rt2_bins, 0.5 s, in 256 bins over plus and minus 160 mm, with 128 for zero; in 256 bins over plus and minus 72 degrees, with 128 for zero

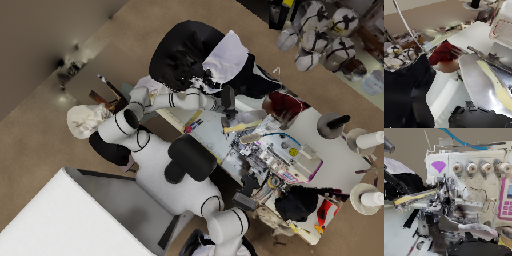R 244 -246 74, 91 23 -35, 25 -97 1, 0. L 409 3 94, 45 -47 -76, -73 -68 -1, 0. Camera 3 -71 1375, 16 14 -98, 66 -75 0

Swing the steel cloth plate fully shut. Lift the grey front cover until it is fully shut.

0 154 128 135 128 128 128 255 83 93 128 124 124 95 255
